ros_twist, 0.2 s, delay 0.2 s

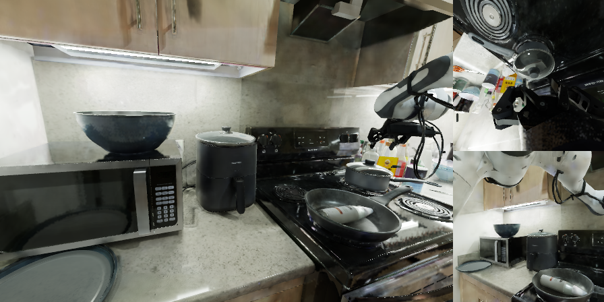R 607 -545 227, 38 -34 -86, 67 75 0, 69. Camera 158 442 386, 88 -41 -24, -41 -91 3

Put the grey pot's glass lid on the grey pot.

finished: true
